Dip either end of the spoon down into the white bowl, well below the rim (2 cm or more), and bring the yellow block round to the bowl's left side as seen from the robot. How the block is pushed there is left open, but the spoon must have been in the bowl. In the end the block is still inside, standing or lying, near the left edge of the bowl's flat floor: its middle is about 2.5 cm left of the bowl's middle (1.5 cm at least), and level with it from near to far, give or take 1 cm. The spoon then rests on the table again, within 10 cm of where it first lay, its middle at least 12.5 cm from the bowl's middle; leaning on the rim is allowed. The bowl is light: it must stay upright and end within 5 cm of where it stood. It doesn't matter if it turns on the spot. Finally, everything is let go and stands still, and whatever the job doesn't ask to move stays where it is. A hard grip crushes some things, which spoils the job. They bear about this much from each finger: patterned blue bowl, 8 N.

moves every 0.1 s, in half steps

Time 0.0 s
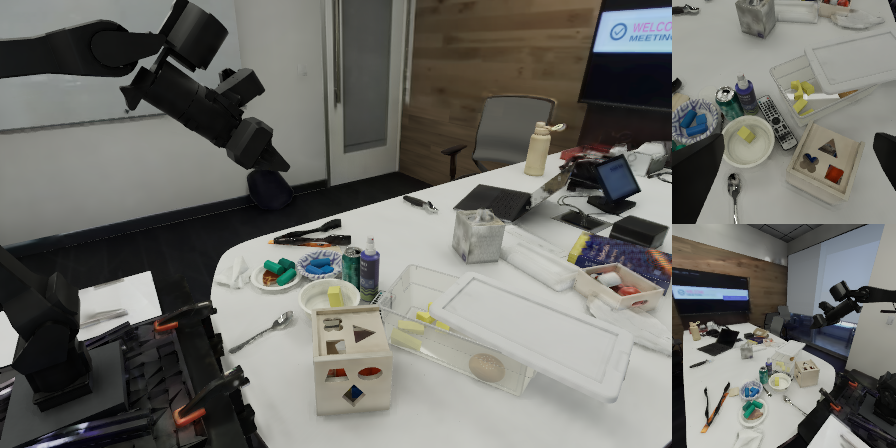C526 R479540396563566542553503415085

R496512504498500502500
R495524509496498504500
R493530509496498504500
R493528509496500504500
R491528509496500504500
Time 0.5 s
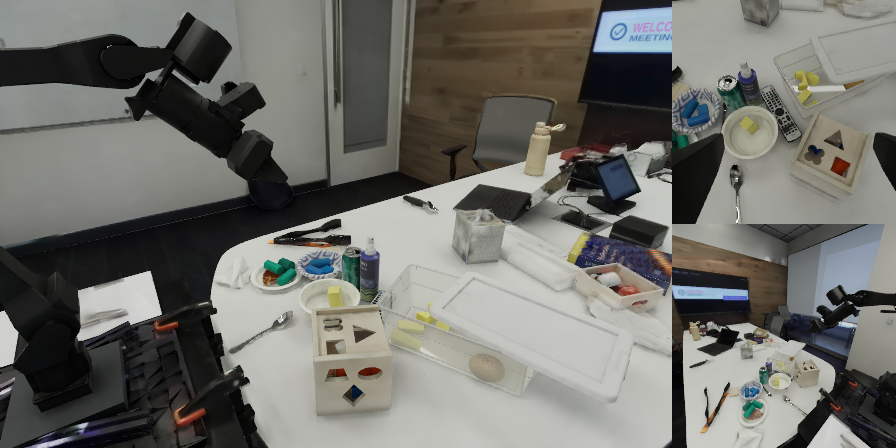C526 R477546398560569541554503416085

R493524509496498504500
R495526507496498504492
R495526509496498504492
R493528511496498504500
R493528509496498504500
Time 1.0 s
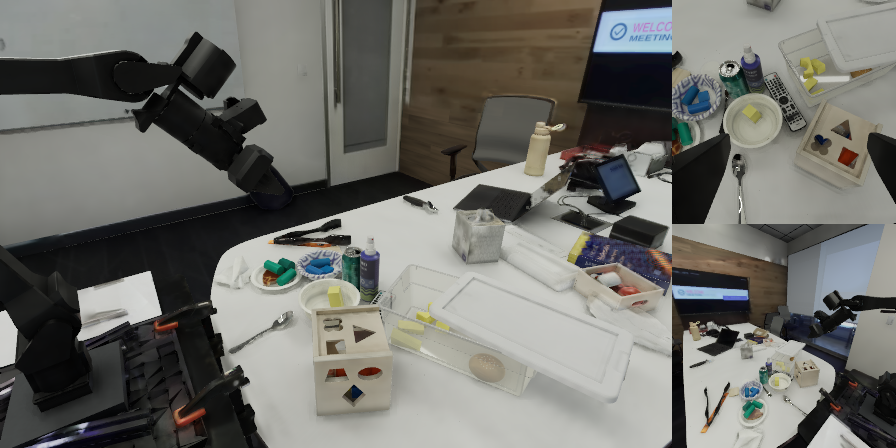C526 R475552400556572540556503417078

R493530509496498504500
R493528509496496504500
R493528509497498506500
R493524507
R493524507496498504494
